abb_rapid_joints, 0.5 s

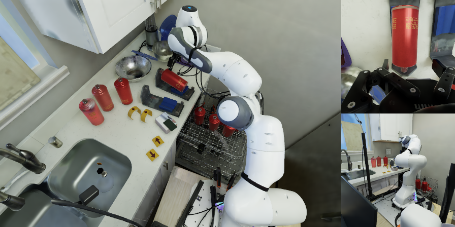R joints 25 54 48 -44 -31 98 -28, 596 -539 201, 20 -1 -98, 8 100 0, 88. Camera 249 197 878, 25 -50 -83, -89 -45 0
MoveAbsJ [25.4,53.5,47.6,-44.3,-30.9,98.5,-28.2], vmax, fine, tool0;
g_MoveTo 88.0;

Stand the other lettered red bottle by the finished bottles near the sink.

MoveAbsJ [23.0,54.4,48.2,-51.2,-30.2,107.7,-28.0], vmax, fine, tool0;
